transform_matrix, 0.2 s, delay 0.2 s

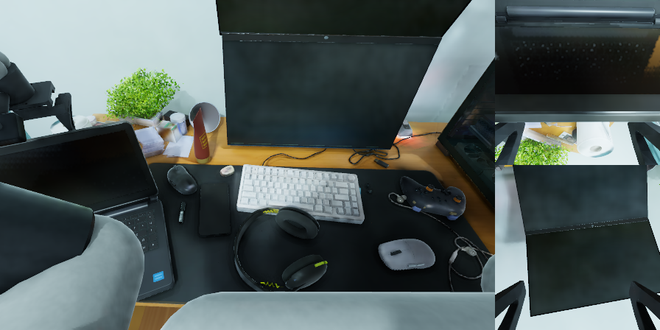R 243 -249 421, 92 14 -36, -10 99 13, 89. L 447 452 240, 12 5 -99, -37 93 1, 89. Base. Camera 64 59 533, 72 0 -70, 0 -100 0
right matrix: -0.377 -0.099 0.921 0.243 0.085 0.986 0.141 -0.249 -0.922 0.132 -0.364 0.421; gripper: 0.089
left matrix: -0.922 -0.369 0.119 0.447 -0.365 0.929 0.053 0.452 -0.130 0.006 -0.991 0.240; gripper: 0.089
base: 0.000 0.000 0.000

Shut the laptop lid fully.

left matrix: -0.922 -0.370 0.110 0.406 -0.367 0.929 0.045 0.438 -0.119 0.001 -0.993 0.235
